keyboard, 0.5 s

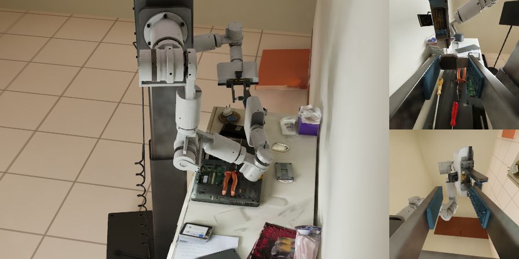R 192 1130 1798, -12 -10 99, -1 100 10, 38. L 172 1173 1863, 0 25 -97, -100 4 1, 34. Base. Camera 1453, 0 58 82, 100 0 0

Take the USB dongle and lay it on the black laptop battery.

R> x1 L> a9 f130 w38 i34 e22 l12 x34
